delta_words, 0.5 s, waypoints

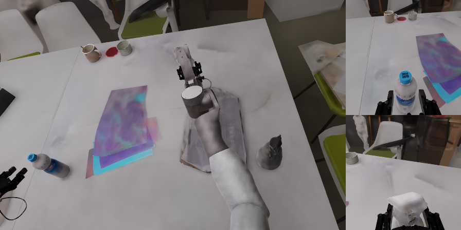R -87 638 616, -12 35 93, 99 -3 15, 53. L -726 625 232, 14 41 90, 99 0 -16, 45. Camera 853, -20 83 52, 97 23 0

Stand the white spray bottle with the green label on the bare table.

R left 28 down 5 near 70 ccw 11 close 41 L right 1 up 1 near 1 tipaway 0 open 1
